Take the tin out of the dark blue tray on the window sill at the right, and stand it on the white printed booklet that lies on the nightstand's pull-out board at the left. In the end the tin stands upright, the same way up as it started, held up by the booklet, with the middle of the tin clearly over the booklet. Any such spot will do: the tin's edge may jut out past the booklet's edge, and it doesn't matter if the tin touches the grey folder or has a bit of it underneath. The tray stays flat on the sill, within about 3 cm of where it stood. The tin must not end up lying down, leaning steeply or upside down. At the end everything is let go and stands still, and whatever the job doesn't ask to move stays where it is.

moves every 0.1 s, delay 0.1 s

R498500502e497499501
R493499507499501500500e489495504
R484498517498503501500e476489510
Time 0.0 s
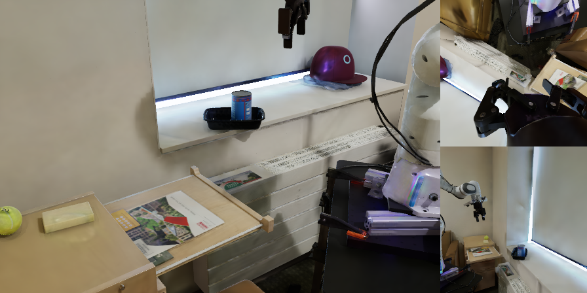C524 R548548510510597523451524416089e645469436

R473497529496505502500e460483518
R463498544494508503500e442478528
R454503558493511503500e426476539
R448510572492512502500e413478551
R445520584491512502500e404484563
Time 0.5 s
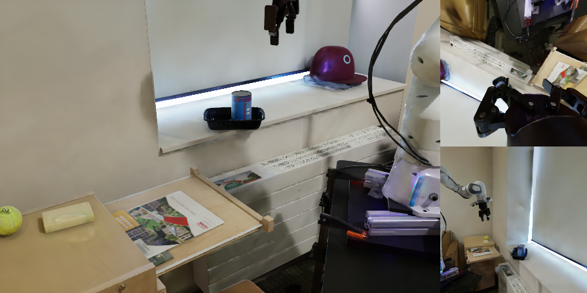C524 R540548520507598519444520419089e633465442

R444531595491513503500e401494574
R447542603491513503500e402506583
R453553609491513503500e407519589
R461562611492513503500e415531592
R469569609493513504500e425542591
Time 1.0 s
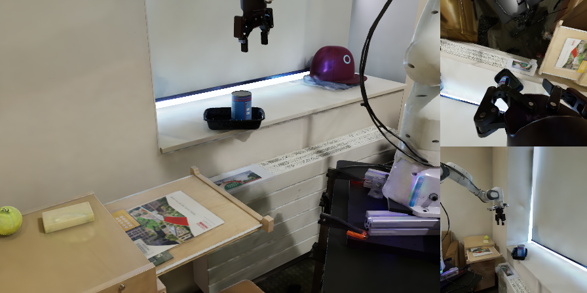C524 R525561551506599509430510429089e604464464

R476573603494512504500e438550588
R483573593495511505500e450555581
R488568582496509505500e461555572
R492560569497507504500e471552560
R494547555497505504500e480545547
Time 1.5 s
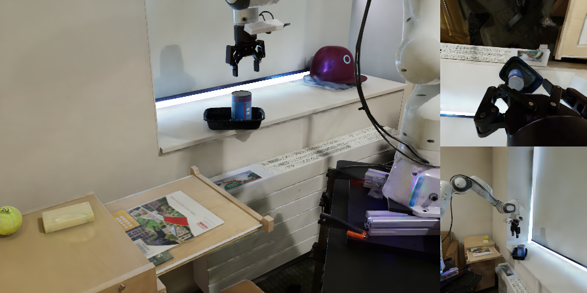C524 R521588584503600502419504442089e584478490

R493530540498503503500e487533533
R492514525499501503500e493521520
R491502515
R492496509
R493495506
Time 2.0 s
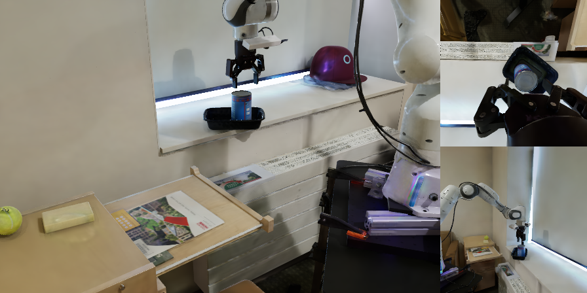C524 R521600595502600500416502446089e579488501

R494496504
R495497503
R497498502
R498500502
R500500501
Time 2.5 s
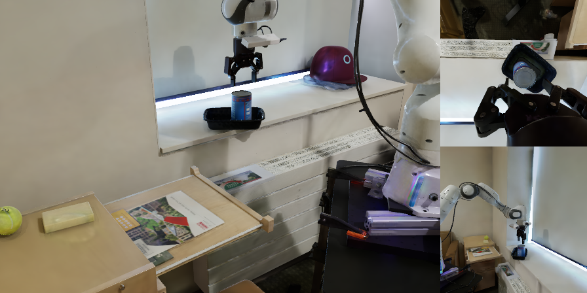C524 R519598596500600501416501445089e579488501

hold
hold
hold
hold
hold
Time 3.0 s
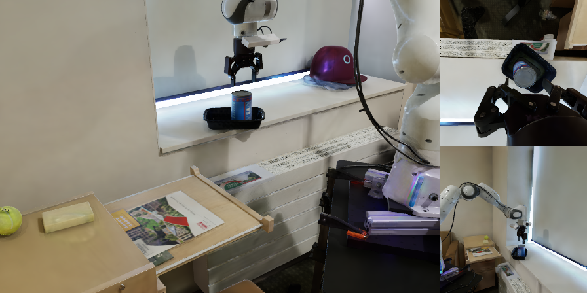C524 R519599596500600500416500445089e579489502

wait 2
R497508500
R494515501
R493524502
R493529503
R494528505
R494525506
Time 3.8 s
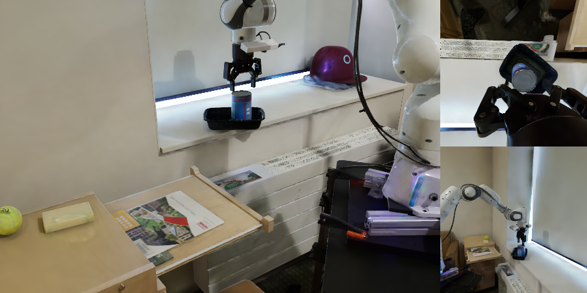C524 R519604595501600498417500445089e578491504

R495520506
R495515506503501501500
R495512505503501501500
R496510505
R496509504
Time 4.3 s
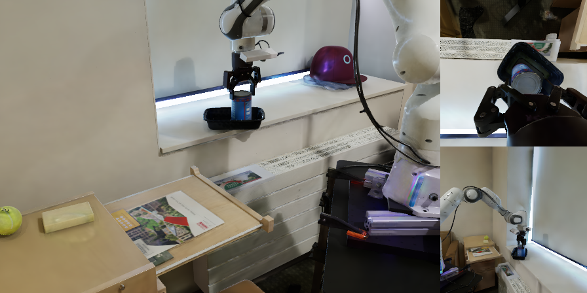C524 R518611596501600498417500445089e576494506

R496510504
R496509504
R496507504
R496505504
R496503504
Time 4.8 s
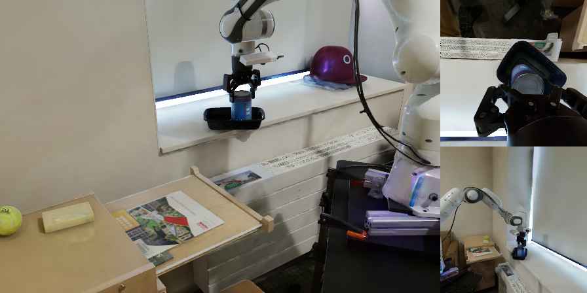C524 R518614596501600498417500445089e576496506

R496502504
R497501503
R498501501
R499501500500501500460
R500501499500501500460
